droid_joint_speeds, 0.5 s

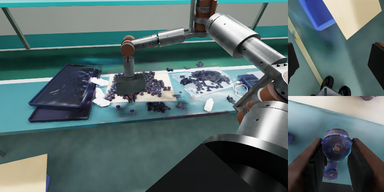R joints 9 58 -18 -76 101 77 73, 612 -305 54, 0 0 -100, -34 -94 0, 20. L joints -113 -107 73 -119 24 121 -25, 563 459 -35, 24 2 -97, 64 -76 15, 72. Torso joints 348. Base. Head -35 43. Camera 138 -45 582, 59 -43 -68, -58 -81 0

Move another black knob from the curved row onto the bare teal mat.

[0.00, 0.15, -0.01, 0.04, 0.02, -0.02, 0.12, 0.87, 0.00, 0.00, 0.00, 0.00, 0.00, 0.00, 0.00, 0.00, 0.000, 0.000, 0.000, 0.003, 0.00, 0.00]
